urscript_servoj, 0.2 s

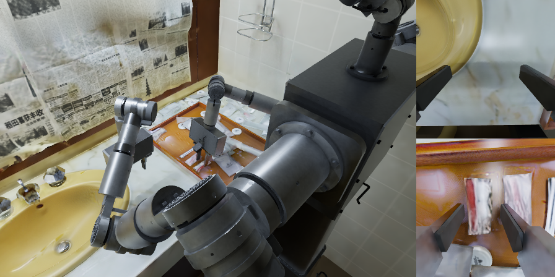R joints 145 -100 -126 -59 35 99 -45, 445 6 31, 1 24 -97, 100 -7 0, 39. L joints -125 -83 137 -101 -28 114 -55, 512 266 113, 12 -1 -99, 1 -100 1, 77. Camera -133 549 864, 53 -52 -67, -71 -71 0
servoj([2.5270, -1.7478, -2.2067, -1.0212, 0.6187, 1.7328, -0.7864]) # right
rq_move(131) # right
servoj([-2.1780, -1.4460, 2.3995, -1.7713, -0.4812, 1.9854, -0.9562]) # left
rq_move(8) # left

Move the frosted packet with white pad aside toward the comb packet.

servoj([2.5363, -1.7283, -2.1613, -1.0754, 0.6042, 1.7647, -0.6877]) # right
rq_move(122) # right
rq_move(12) # left
